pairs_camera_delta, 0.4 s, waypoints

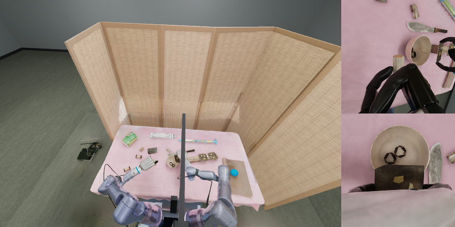R 76 405 1194, -30 71 64, -21 -70 68, 73, tips -13 82 129, -22 142 139, -28 80 91, -40 81 72, -56 80 65. L -136 416 1133, 54 45 71, 79 -56 -25, 20, tips 28 95 108, 52 117 129, 42 81 77, 52 80 59, 66 80 48. Camera 1233, 2 -70 -72

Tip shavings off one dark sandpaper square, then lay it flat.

R: position x=-88 y=+5 z=-16 rotation rx=-1.9 ry=-8.4 rz=+6.0 grip=-16 thumb thumb_x=+0 thumb_y=+0 thumb_z=+0 index index_x=+0 index_y=+0 index_z=+0 | L: position x=+0 y=+0 z=+0 rotation rx=+0.1 ry=+0.0 rz=+0.0 grip=-20 thumb thumb_x=+0 thumb_y=+0 thumb_z=+0
